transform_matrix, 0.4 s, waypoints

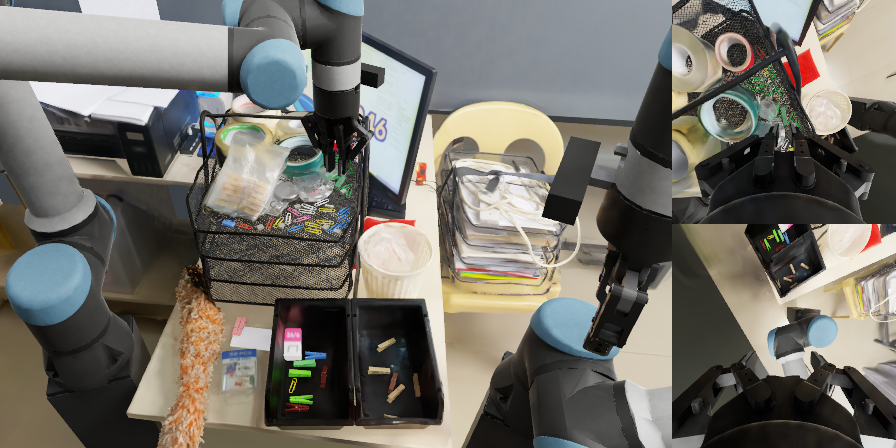R -128 -327 409, 0 -8 -100, 91 -41 3, 85. L 249 -24 293, -1 -2 -100, -43 -90 2, 18. Camera -448 -87 794, 73 6 -68, 10 -99 2
right matrix: 0.408 0.913 -0.001 -0.128 0.910 -0.407 -0.080 -0.327 -0.074 0.032 -0.997 0.409; gripper: 0.085
left matrix: 0.901 -0.434 -0.015 0.249 -0.434 -0.901 -0.020 -0.024 -0.004 0.024 -1.000 0.293; gripper: 0.018

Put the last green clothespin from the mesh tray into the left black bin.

right matrix: 0.408 0.913 0.000 -0.128 0.910 -0.407 -0.081 -0.327 -0.074 0.033 -0.997 0.409
left matrix: 0.962 -0.271 -0.042 0.247 -0.271 -0.962 -0.014 -0.025 -0.037 0.025 -0.999 0.290
